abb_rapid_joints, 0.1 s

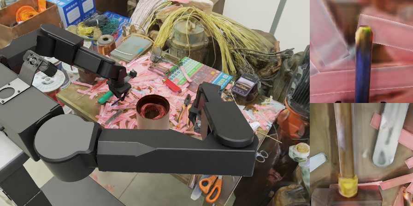R joints -95 56 112 -97 81 24 -70, 441 -326 144, -1 0 -100, -26 97 1, 58. L joints 72 -23 -100 89 105 60 -54, 447 105 13, 0 0 -100, -9 -100 0, 24. Camera -156 -570 930, 54 42 -73, 61 -79 0
T_ROB_R: MoveAbsJ [-94.7,55.7,112.4,-96.9,80.6,24.1,-69.7], vmax, fine, tool0;
T_ROB_R: g_MoveTo 57.8;
T_ROB_L: MoveAbsJ [71.5,-23.0,-100.3,88.7,105.0,59.9,-53.5], vmax, fine, tool0;
T_ROB_L: g_MoveTo 23.9;

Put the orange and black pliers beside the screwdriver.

T_ROB_R: MoveAbsJ [-94.6,55.3,112.3,-96.5,80.6,24.0,-69.7], vmax, fine, tool0;
T_ROB_R: g_MoveTo 58.4;
T_ROB_L: MoveAbsJ [71.8,-23.1,-100.3,89.2,105.1,60.0,-53.7], vmax, fine, tool0;
T_ROB_L: g_MoveTo 25.2;
